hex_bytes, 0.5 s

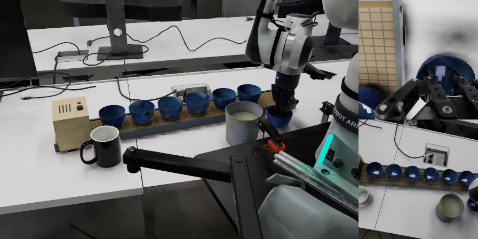R 349 627 1016, 0 100 2, 31 3 -95, 25. Camera 667, 0 54 84, 100 0 0

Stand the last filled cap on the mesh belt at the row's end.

7E99856E19087FB80DB4D
